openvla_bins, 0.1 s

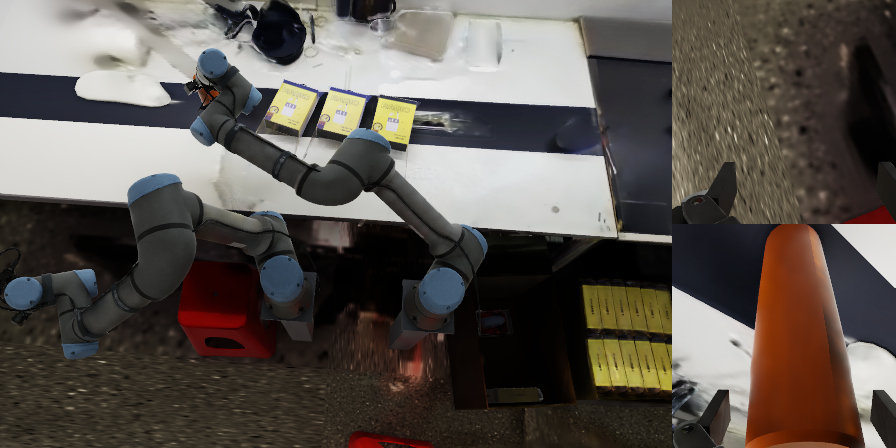R -426 -461 1541, -32 -10 94, -81 54 -22, 88. L -877 227 1377, -46 21 87, 39 -83 40, 88. Camera 1475, 0 -37 -93

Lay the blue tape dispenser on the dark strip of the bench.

129 128 126 128 128 128 255 128 128 128 128 128 128 255
